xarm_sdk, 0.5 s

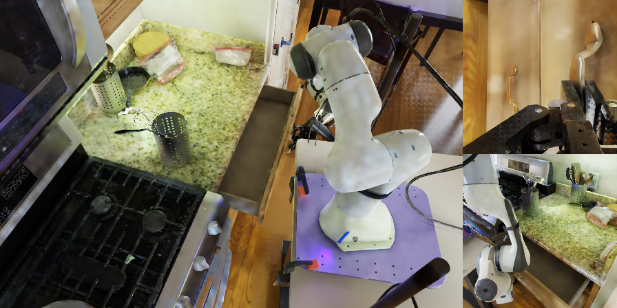R 436 137 -103, -31 59 -74, 18 80 57, 11. Camera -521 274 1079, 60 8 -80, 13 -99 0
arm.set_servo_cartesian([436.5, 137.5, -102.5, 142.7, -20.9, -177.6])
arm.set_gripper_position(110)

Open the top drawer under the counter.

arm.set_servo_cartesian([428.5, 101.7, -102.8, 147.6, -20.7, -178.7])
arm.set_gripper_position(279)
